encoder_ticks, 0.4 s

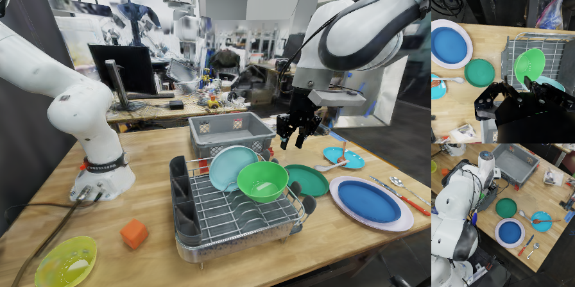R joints -9 19 29 -119 -3 133 20, 531 215 240, -9 9 -99, -1 100 9, 51. Camera 170 565 528, 81 -24 -54, -27 -96 2
1950,2264,2383,699,2018,3561,2278,51

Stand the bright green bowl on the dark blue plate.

1963,2266,2384,721,2021,3523,2306,52
